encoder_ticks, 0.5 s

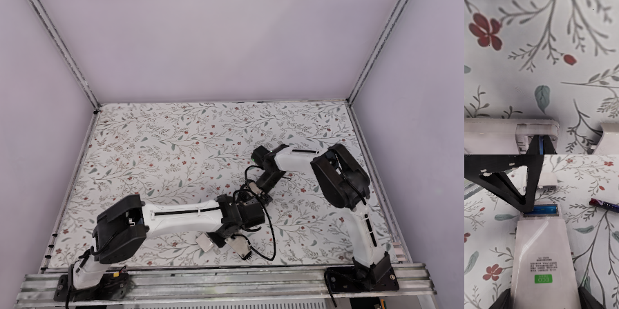R joints 35 133 85 -49 -56 -98, 235 -58 19, -53 64 -56, 77 64 1, 54. L joints -72 127 95 -59 -10 66, 152 11 27, 18 6 -98, -65 76 -7, 3. Camera -116 -2 889, 55 -2 -83, -3 -100 1
2449,3556,3015,1488,1411,928,54,1223,3490,3132,1377,1935,2799,3

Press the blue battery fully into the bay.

2449,3556,3015,1488,1411,928,14,1225,3476,3171,1304,1939,2806,2
